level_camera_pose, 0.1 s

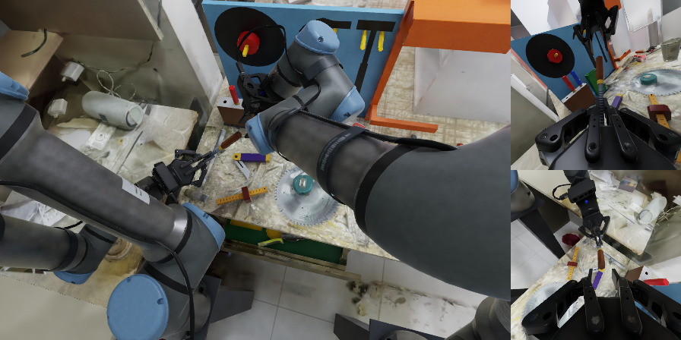R -114 648 407, -59 80 -10, -35 -14 93, 40. L -241 737 373, 76 23 61, 48 42 -77, 10. Camera 1296, -13 91 39, 99 14 0
R471662352441580490465486593040 L440684343576523561548542423010

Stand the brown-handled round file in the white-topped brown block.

R470664352440580490465484592039 L440684343576523561549542423000
